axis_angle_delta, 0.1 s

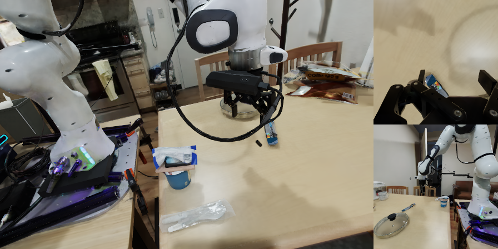R 528 -129 143, 3 1 -100, -57 82 -1, 88. Camera 316 -581 475, 5 84 -54, 97 -17 -17

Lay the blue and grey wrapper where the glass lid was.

position: 3.2 1.4 -1.2; rotation: -0.05 0.21 0.98 7.2; gripper: 8.8
